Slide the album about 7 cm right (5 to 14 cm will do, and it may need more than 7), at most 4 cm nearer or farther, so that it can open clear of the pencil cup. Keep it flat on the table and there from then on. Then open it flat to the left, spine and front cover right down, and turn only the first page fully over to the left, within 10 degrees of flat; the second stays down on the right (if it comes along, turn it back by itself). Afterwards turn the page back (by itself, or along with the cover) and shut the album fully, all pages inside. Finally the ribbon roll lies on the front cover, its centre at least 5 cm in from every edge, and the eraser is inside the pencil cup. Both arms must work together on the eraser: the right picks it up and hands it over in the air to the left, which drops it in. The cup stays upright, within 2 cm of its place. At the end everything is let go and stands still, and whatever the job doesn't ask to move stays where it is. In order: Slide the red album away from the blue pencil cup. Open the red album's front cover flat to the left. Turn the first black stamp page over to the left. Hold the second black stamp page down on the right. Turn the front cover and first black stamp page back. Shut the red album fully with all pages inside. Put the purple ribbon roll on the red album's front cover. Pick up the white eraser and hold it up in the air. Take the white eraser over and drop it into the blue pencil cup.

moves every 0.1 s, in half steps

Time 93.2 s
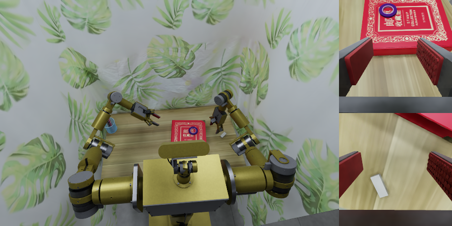C555 R575807427491599488461508592073e614747376 L474775426574567493490500400053e384736365

R527504500498488499494
R527504500498486499495
R530502501499488496500
R519502501499494498500
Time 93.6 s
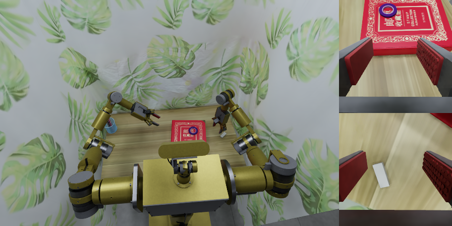C555 R581808427494599486453510588066e616746376 L474775426574567493490500400053e384736365

R519502501499492498494e498504499
R523504501499488498495e498502499
R521504500499488498494
R523504499499490496500
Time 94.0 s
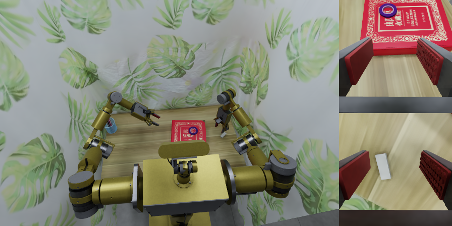C555 R586808428497599485446511583060e617746376 L474775426574567493490500400053e384736365

R521504500498492499500
R519502501498492499500
R515502500499494498500
R513502500500494500495
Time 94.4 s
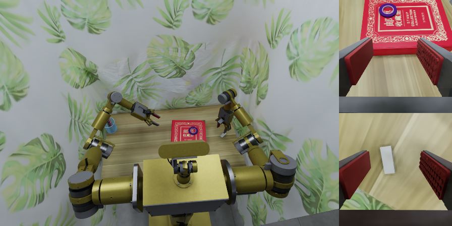C555 R589809427499599484442513580059e618745376 L474775426574567493490500400053e384736365

R513502500499494498495
R513500500499494498494
R511500501500494500494
R511502501499496498495e495506497
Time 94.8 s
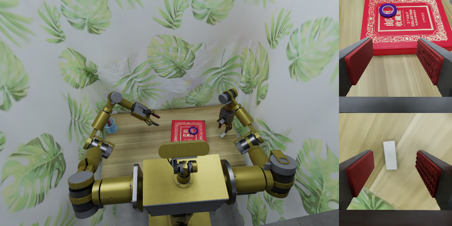C555 R593809428501599483438514577050e619745376 L474775426574567493490500400053e384736365

R510502499e493506498
R506502500500496500500
R506500500
R506502500500498500500
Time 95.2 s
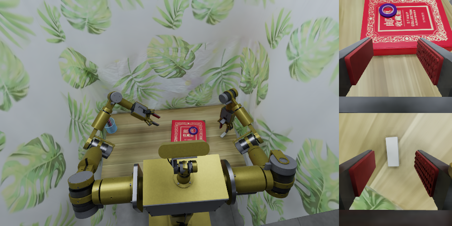C555 R594809428502599483436514576048e619745376 L474775426574567493490500400053e384736365

R506502500500496500500
R506500500
R504500501
R504502501499498498500
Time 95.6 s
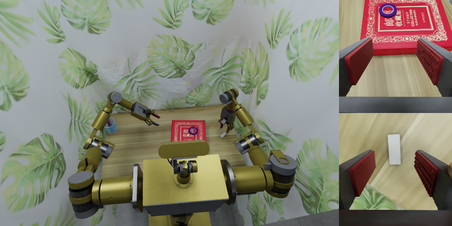C555 R595809428502599483435514574048e619745376 L474775426574567493490500400053e384736365

R504502499
R504500499500498500500
R506500500500496500500
R506500500e491504498
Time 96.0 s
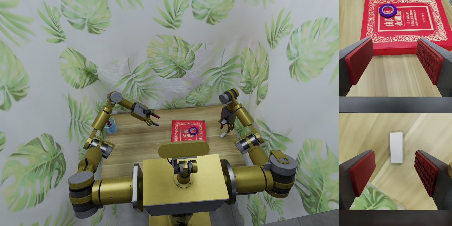C555 R597809428503599483433515573048e620745376 L474775426574567493490500400053e384736365

R504500501e489504499
R502502499500498500500
R504502499
R504500501500498500500
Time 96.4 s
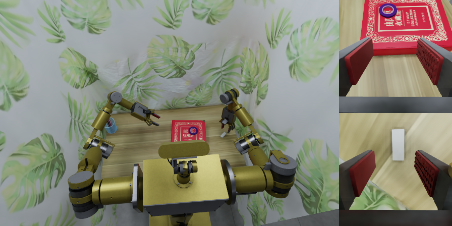C555 R598810428504599483433515572048e619746376 L474775426574567493490500400053e384736365

hold
hold
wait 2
R500510500
R502518499
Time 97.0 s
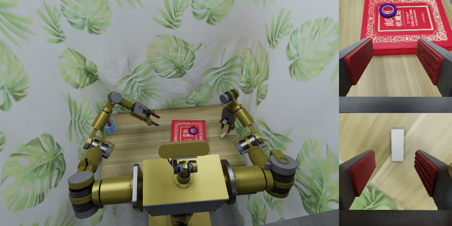C555 R597811428503599483432515572048e619746376 L474775426574567493490500400053e384736365

R501518498
R501516498
R502516499
R502514499
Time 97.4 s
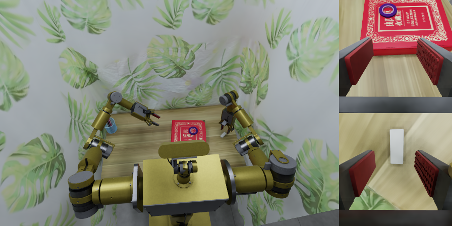C555 R597814428503599483432515572048e619748375 L474775426574567493490500400053e384736365

R500512500
R500510500
R502510499
R502510499
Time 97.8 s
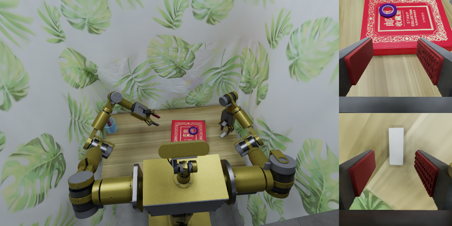C555 R597817428503599483432515572048e619748374 L474775426574567493490500400053e384736365

R502508499
R500506500
R500504500e489504499
R500504500e489504499
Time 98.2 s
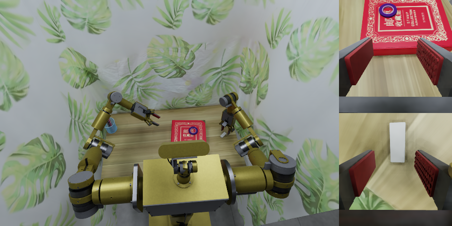C555 R599818428504599483432515572048e619749374 L474775426574567493490500400053e384736365

R498506499
R500506500
R500506500
R500504500
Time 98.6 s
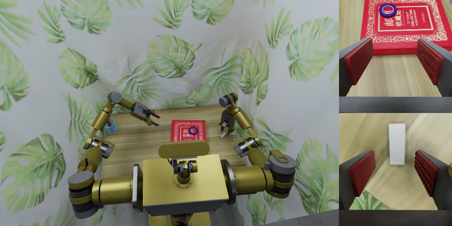C555 R598819428504598483432515572048e618750373 L474775426574567493490500400053e384736365

R500504500
R500506500
R500506500
R500504500
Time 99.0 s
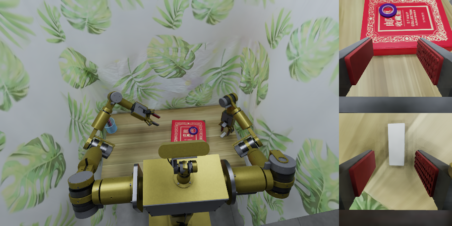C555 R598820428503598483432515572048e618750373 L474775426574567493490500400053e384736365

R500504500
R500504500
R502504499
hold
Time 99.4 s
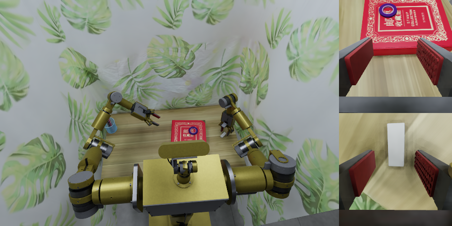C555 R598821428503598483432515572048e618750373 L474775426574567493490500400053e384736365

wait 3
R500502500
R500504500
R499506498
R500506500
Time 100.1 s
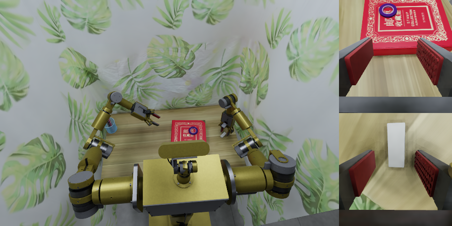C555 R598822428503598483432515572048e618750373 L474775426574567493490500400053e384736365

R500504500
R500504500
R500504500
R500504500
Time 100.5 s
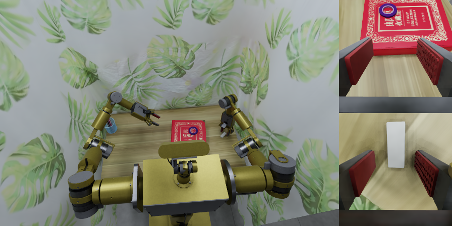C555 R599823428503598483432515572048e618751372 L474775426574567493490500400053e384736365

R500504500
R500504500
R500506500
R500504500
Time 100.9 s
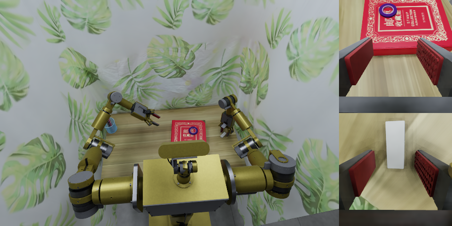C555 R599823428503598483432515572048e618751372 L474775426574567493490500400053e384736365

R500504500
R500506500
R500504500
R500500500
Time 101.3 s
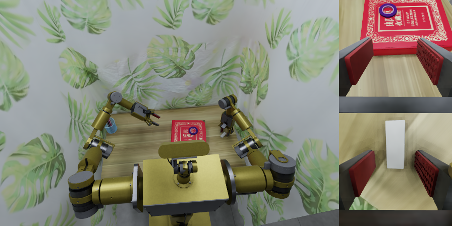C555 R599824428504598483432515572048e618751372 L474775426574567493490500400053e384736365

hold
R500500500
R500498500
R499496498
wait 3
R500500500500500500495
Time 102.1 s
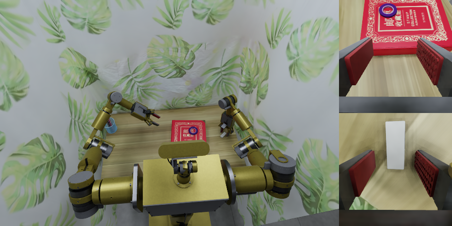C555 R598824427504598483432515572048e618751372 L474775426574567493490500400053e384736365

R500500500500500500495
R500500500500500500489
R500500500500500500489
R500500500500500500489
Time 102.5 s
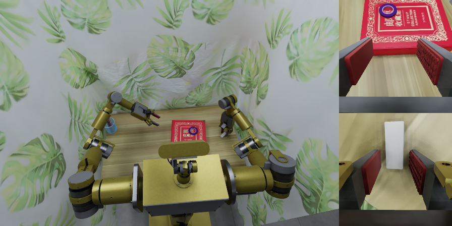C555 R598824428503599483432514572035e618751372 L474775426574567493490500400053e384736365

R500500500500500500489
R500500500500500500489
R502500499500500500489
R500500500500500500489
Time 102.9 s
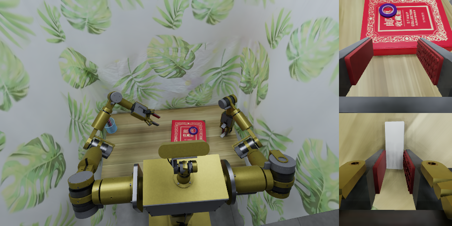C555 R598824428503599483432515572021e618751372 L474775426574567493490500400053e384736365

R500500500500500500489
R500500500500500500490
R500500500500500500505
hold
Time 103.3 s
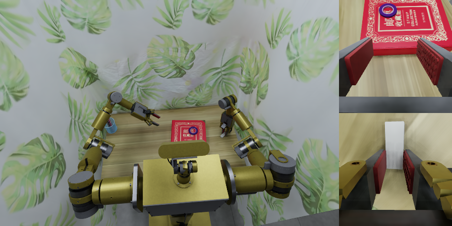C555 R598824428503599483432515572020e618751372 L474775426574567493490500400053e384736365

hold
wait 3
R496490501 L502502501
R492478500501502502500 L506502500
R489476499499504502500 L508500500
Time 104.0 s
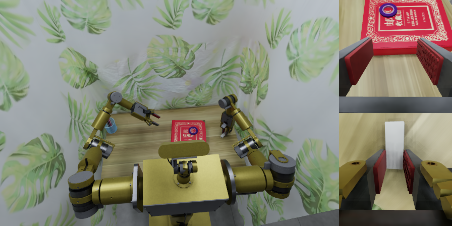C555 R598821427503598483433515573020e618751372 L474775426574567493491500400053e384736365

R490474501501504502500 L506500500
R490474501501504502500 L506502500
R490474501499504502500 L506502500
R488474502501502504500 L506500500
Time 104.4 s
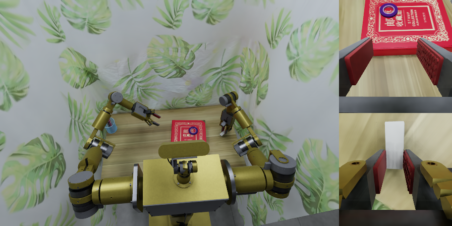C555 R596816427501598483435514575020e618749374 L475775427574567493491500400053e384736365

R492482502 L506500498
R490484501501504502500 L506500498
R481482499499508504500 L506502500
R479480500499506504500 L506502500
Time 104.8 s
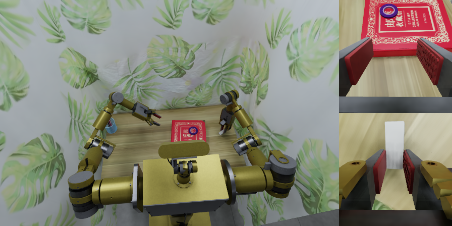C555 R593812427498598482438512577020e617748375 L476776427574567494491500400053e385737365

R479480500499506504500 L506500500
R479480500499506504500 L506500500
R481480499501506504500 L506502500
R479480500501506504500 L506502500
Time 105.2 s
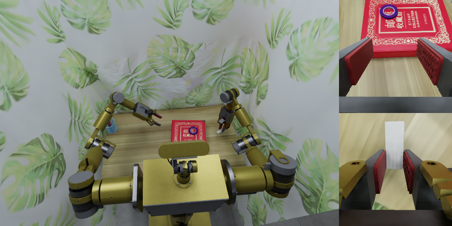C555 R589807427494598483441511580020e615747375 L478776427574567493491500400053e385737365

R482484501499506504500e484500503 L506500500
R482484501499506504500 L506500500
R479482498499506504500 L506500500
R479480500501506504500 L506500498
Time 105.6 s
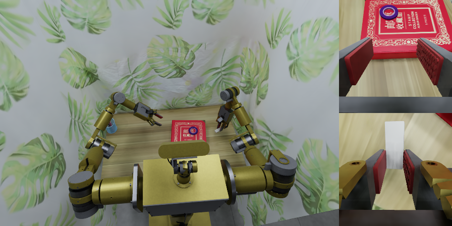C555 R584804427490598483445509583020e613747376 L479776427574567493491500400053e386737365

R479480500502506506500 L506502500
R479480500500506506500 L506502500
R479482500499506504500 L508500500
R479482500499506504500 L508500500
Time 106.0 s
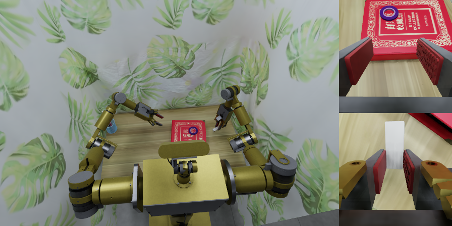C555 R580800427486598483449507586020e611747377 L480776427574567493491500400053e387737366

R482484501499506504500 L506500498
R480486502501506504500 L504502501
R475486499501506504500 L506502500
R474488497499506504500 L506500500
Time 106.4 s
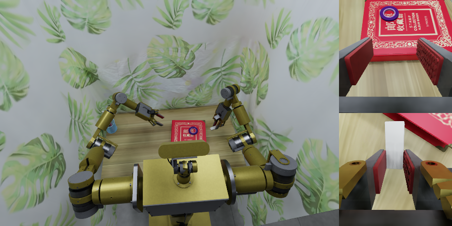C555 R575797427482597484453506588020e609746377 L481777427574567493491500400053e388737366

R475488499499506504500 L506500500
R473488500499508504500 L508500500
R473488500500508506500 L508500500
R475488499502506506500 L506502500
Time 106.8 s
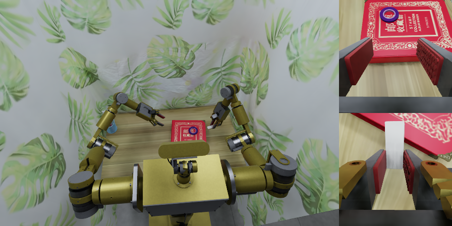C555 R570794427478596485458504590020e607746377 L482777427574567493491500400053e388737366

R479490500501504504500 L504502499
R477494499499506504500 L506500498
R473496500499508504500 L506500500
R471496500499506504500 L506500500
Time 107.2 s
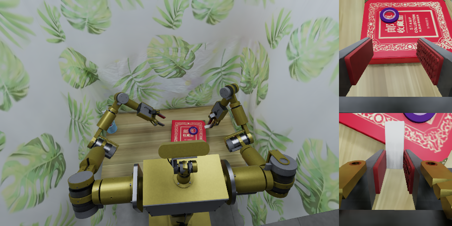C555 R565792427474595486462503592020e605746377 L484777427574567493491500400053e389737366

R472498498499506504500 L506500500
R472498498499506504500 L508502500
R472496498499506504500 L508502500
R473496500501506504500 L506500500
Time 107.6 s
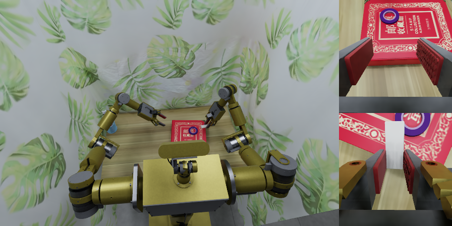C555 R558791426469594487467502594020e602747376 L485777427574567493491500400053e390737366

R475498499501506504500e506502498 L504500501
R475498499499506504500e508502500 L506500500
R477498499499506504500 L508500498
R472498498499506504500 L506500498
